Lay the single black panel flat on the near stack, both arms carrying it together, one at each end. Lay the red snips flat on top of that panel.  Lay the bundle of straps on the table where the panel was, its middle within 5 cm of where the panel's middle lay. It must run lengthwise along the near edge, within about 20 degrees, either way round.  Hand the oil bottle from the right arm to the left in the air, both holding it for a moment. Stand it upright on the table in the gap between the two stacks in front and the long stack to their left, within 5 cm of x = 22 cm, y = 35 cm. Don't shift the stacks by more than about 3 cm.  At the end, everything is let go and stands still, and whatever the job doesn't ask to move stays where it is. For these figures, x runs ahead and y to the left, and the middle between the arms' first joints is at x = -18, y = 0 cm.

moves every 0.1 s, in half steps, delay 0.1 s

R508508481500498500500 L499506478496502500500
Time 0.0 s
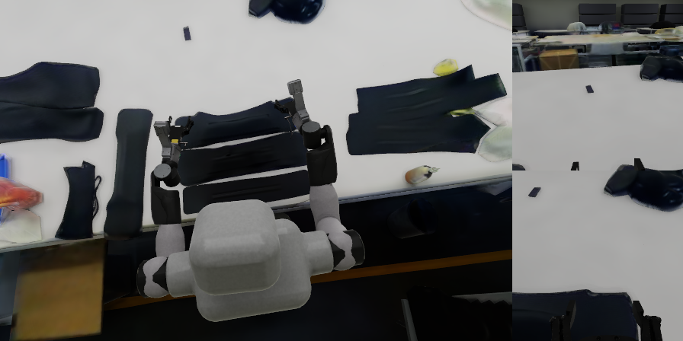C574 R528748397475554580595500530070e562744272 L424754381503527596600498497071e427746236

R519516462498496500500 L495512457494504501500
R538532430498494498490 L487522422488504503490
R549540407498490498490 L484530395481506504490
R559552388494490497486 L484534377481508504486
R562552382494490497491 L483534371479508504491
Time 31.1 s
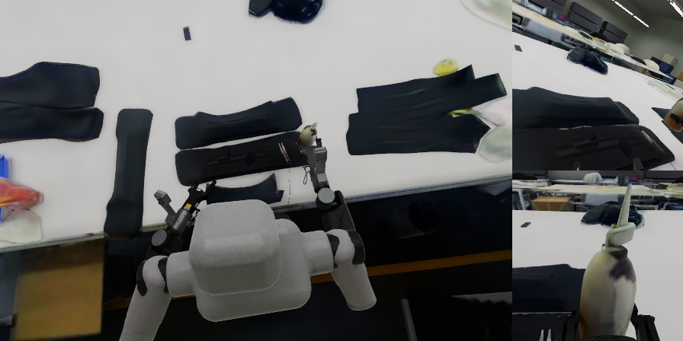C574 R545759361480518596598500520058e579734220 L453760320547518587583457464069e413719187

R361490502502470500490 L515448562520512533500
R359490498504470502490 L515448558521512529500
R360494496502470502490 L514452554519510526500
R360494496502470502490 L511460548515508524500
R360490496502470502490 L511462540514508522500
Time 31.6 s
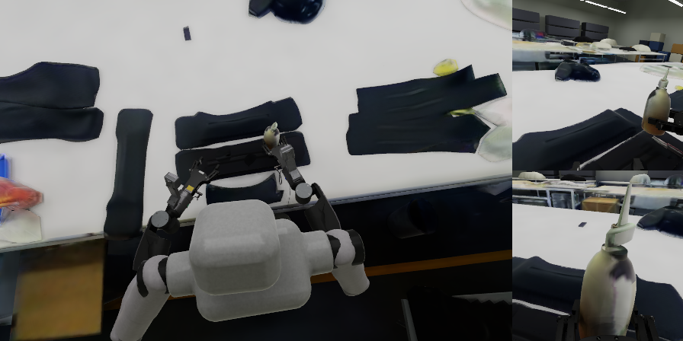C574 R509759360455518587589500546058e576739231 L457749333550518585586487451069e407725199

R360492494502470502490 L508472531510506517500
R360490496504470502490 L505478523509504511500
R371492497502474500490 L503488512505502505500
R381490498502476502490 L500496504
R418488498504482502490
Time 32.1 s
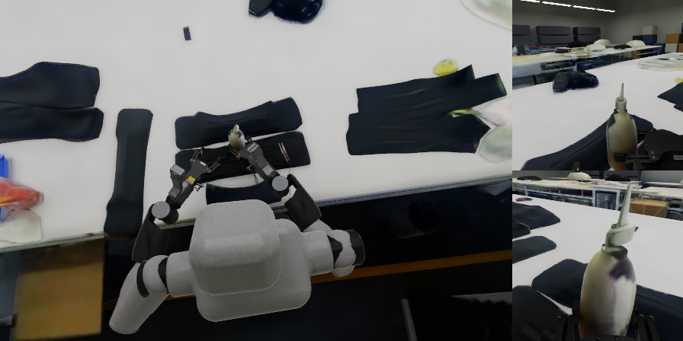C574 R475759357434519573574500567058e568745243 L458744339552517584585500448069e404728205

R449490502502490500490
R477492503
R490490503
R498494504
R498494502
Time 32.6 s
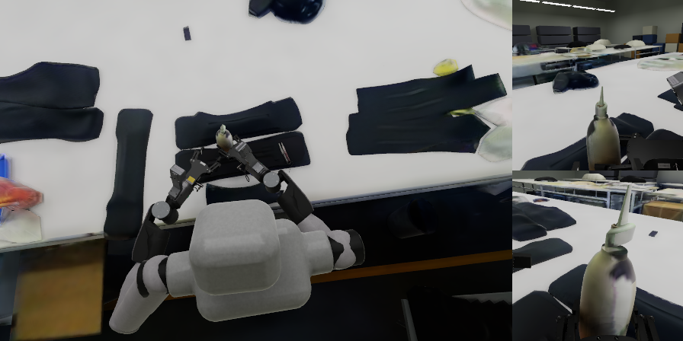C574 R466759357429518568570500572058e564747249 L458744339552517584585500448069e404728205

R498494502
R498494502
R498494502
R498496502
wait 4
L510504519
L520508539
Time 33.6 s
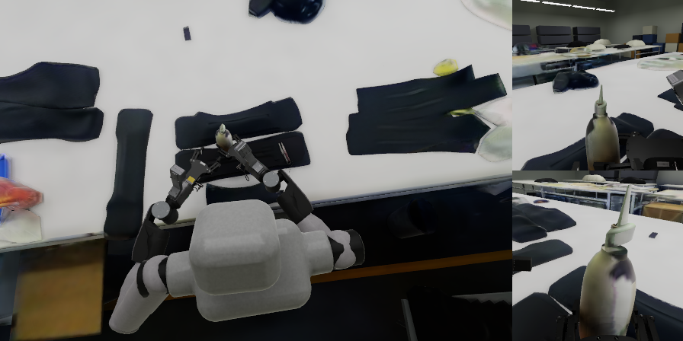C574 R466758357429518568569500572058e564747249 L458744340552517584585500448069e404728206

L528508552
L533510558
L534508556
L532506550
L527504541
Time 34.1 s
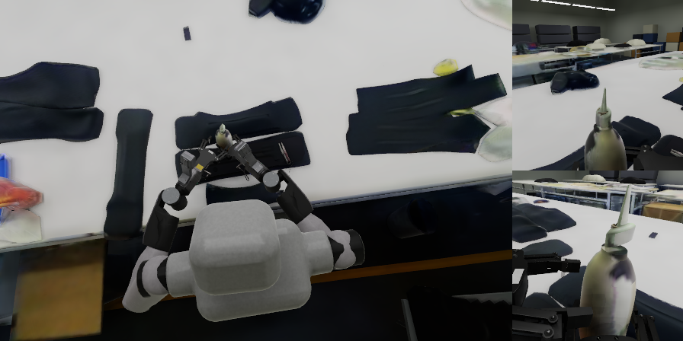C574 R466758357429518568569500572058e564747249 L465747352552517584585500448069e408736218

L524504535
L514502520500500500460
L505500507500500500460
L504500500498502500460
L504502500498502500460
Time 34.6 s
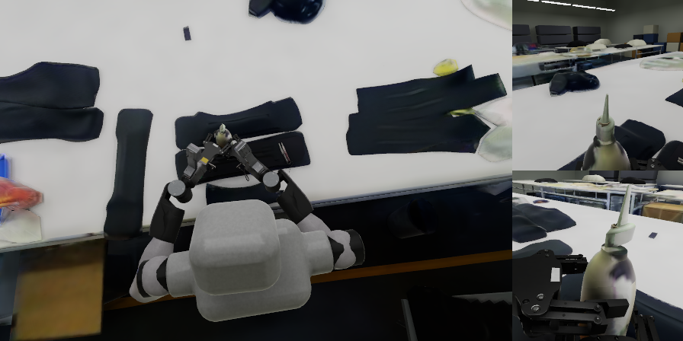C574 R466758357429518568570500572058e564747249 L469748358552517584585500448060e411739225

L502500500500500500460
hold
hold
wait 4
R500500498500500502514
R500500498500500502513
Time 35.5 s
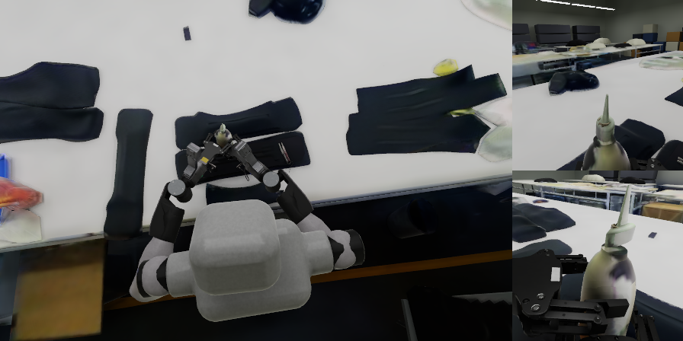C574 R466758357429518569570500572058e564747249 L469748358552517584585500447060e411739225

R500500498500500500511
R504502502
R504500502
hold
hold
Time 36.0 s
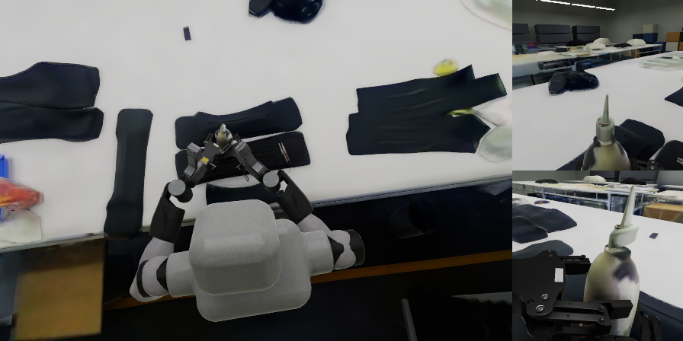C574 R466758357429517568569500572069e565746248 L469748358552517584585500447060e411739225

R518498486
R532494471
R560490453
R578486439
R597492459496510498500 L479500491500496500490
R611498485495518495500 L459502485500494500490
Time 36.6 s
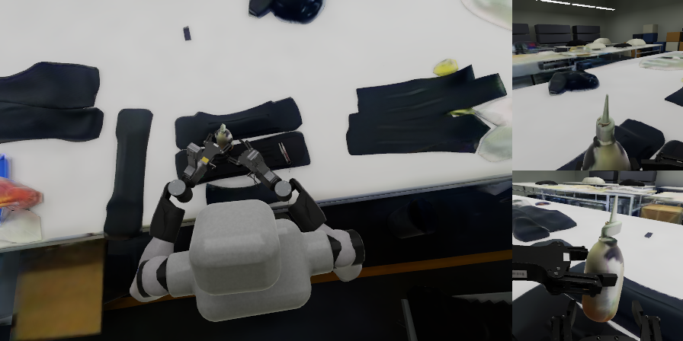C574 R479755348430517569571501571069e574742238 L468748358551517584585500448060e411739224

R622498508495524495500 L424502475500488500490
R628502521493528495500 L401502466500482500490
R632502526493530495500 L384506460500478502490
R632500526495528495500 L380506456498478502490
R632498524495528495500 L376506455498478502490
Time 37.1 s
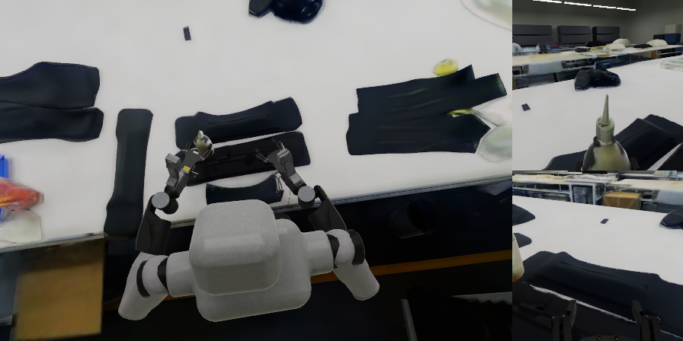C574 R510754351448523582585502553069e583735226 L446748351539517590592500460060e406732211

R634498526493530493500 L376506455500478500490
R622498524493528493500 L374508455500478500490
R612496523495524495500 L374510455498478502490
R581498516496518498500 L380512456498480502490e517478458
R555498511498512498500 L386514458498480502490e520486466
